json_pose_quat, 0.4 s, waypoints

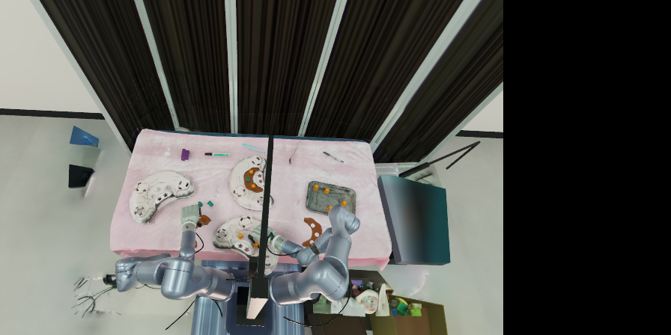R 222 -18 54, -39 33 -86, 62 78 2, 17, tips -19 97 114, -36 116 137, -40 79 98, -50 82 79, -68 78 74. L 327 254 78, 9 -33 -94, 97 24 1, 36, tips -10 90 119, 6 124 141, 15 78 86, 28 81 72, 46 79 68. Camera -146 24 1382, 51 0 -86, 4 -100 3
{"right": {"position": [0.222, -0.018, 0.054], "rotation": [0.246, -0.315, -0.912, -0.095], "gripper": 0.017, "thumb": [-0.019, 0.097, 0.114], "index": [-0.036, 0.116, 0.137], "middle": [-0.040, 0.079, 0.098], "ring": [-0.050, 0.082, 0.079], "little": [-0.068, 0.078, 0.074]}, "left": {"position": [0.327, 0.254, 0.078], "rotation": [0.139, 0.609, 0.774, -0.105], "gripper": 0.036, "thumb": [-0.010, 0.090, 0.119], "index": [0.006, 0.124, 0.141], "middle": [0.015, 0.078, 0.086], "ring": [0.028, 0.081, 0.072], "little": [0.046, 0.079, 0.068]}}

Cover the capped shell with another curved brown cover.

{"right": {"position": [0.223, -0.018, 0.053], "rotation": [0.247, -0.310, -0.913, -0.095], "gripper": 0.030, "thumb": [-0.019, 0.096, 0.117], "index": [-0.036, 0.119, 0.138]}, "left": {"position": [0.307, 0.206, 0.084], "rotation": [0.121, 0.717, 0.676, -0.123], "gripper": 0.023, "thumb": [-0.010, 0.089, 0.119]}}
